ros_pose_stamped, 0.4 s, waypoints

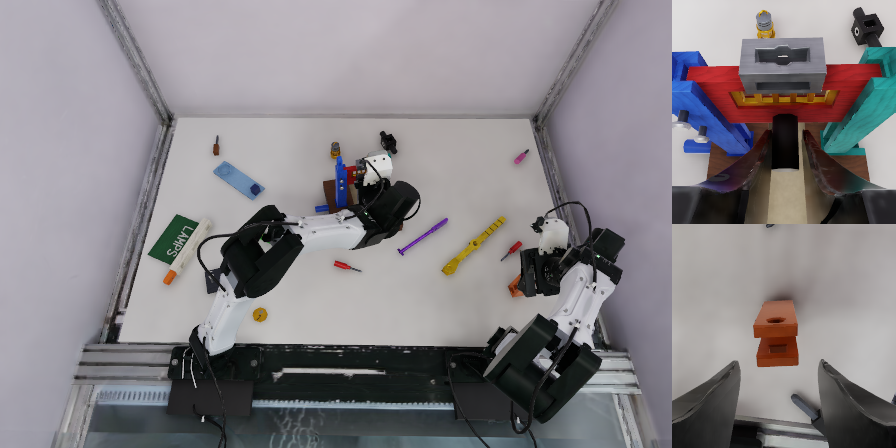R 174 -406 95, 50 8 -87, 17 -99 1, 55. L 409 -29 135, 94 21 -26, 21 -98 -1, 18. Camera -185 27 990, 49 1 -87, 1 -100 -1
right_pose: {position: {x: 0.1736, y: -0.4059, z: 0.0945}, orientation: {x: -0.962, y: -0.082, z: -0.259, w: 0.018}}
right_gripper: {position: 0.0549}
left_pose: {position: {x: 0.4089, y: -0.0293, z: 0.1346}, orientation: {x: -0.789, y: -0.083, z: -0.605, w: 0.068}}
left_gripper: {position: 0.0179}

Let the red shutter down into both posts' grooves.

right_pose: {position: {x: 0.1735, y: -0.4058, z: 0.0945}, orientation: {x: -0.962, y: -0.082, z: -0.259, w: 0.019}}
right_gripper: {position: 0.0554}
left_pose: {position: {x: 0.4081, y: -0.0304, z: 0.1188}, orientation: {x: -0.790, y: -0.083, z: -0.604, w: 0.066}}
left_gripper: {position: 0.0000}
